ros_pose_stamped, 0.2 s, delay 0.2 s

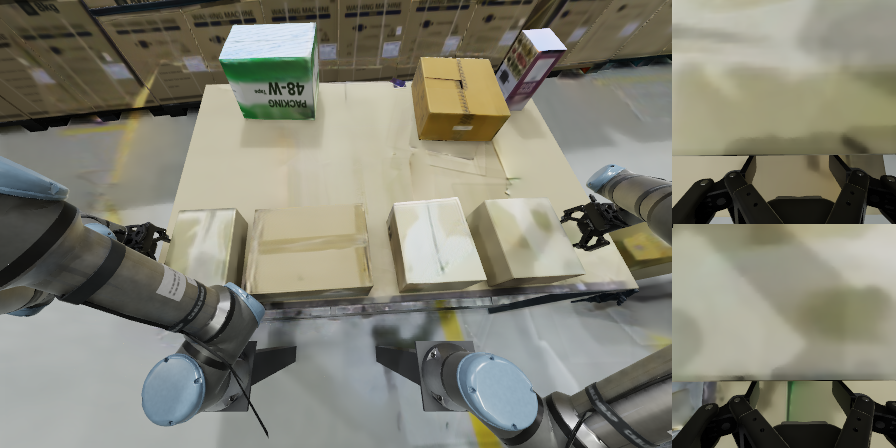R 418 -805 109, -2 33 -95, 100 6 0, 88. L 351 574 101, 2 -33 -95, -100 -5 0, 87. Camera 82 -1 905, 44 0 -90, 0 -100 0
right_pose: {position: {x: 0.4183, y: -0.8048, z: 0.1094}, orientation: {x: -0.678, y: -0.716, z: -0.114, w: 0.120}}
right_gripper: {position: 0.0876}
left_pose: {position: {x: 0.3511, y: 0.5736, z: 0.1011}, orientation: {x: 0.715, y: -0.679, z: 0.121, w: 0.113}}
left_gripper: {position: 0.0874}

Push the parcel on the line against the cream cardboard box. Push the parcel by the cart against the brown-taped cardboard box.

right_pose: {position: {x: 0.4154, y: -0.7679, z: 0.1091}, orientation: {x: -0.677, y: -0.717, z: -0.115, w: 0.120}}
left_pose: {position: {x: 0.3530, y: 0.5367, z: 0.0997}, orientation: {x: 0.715, y: -0.679, z: 0.122, w: 0.114}}
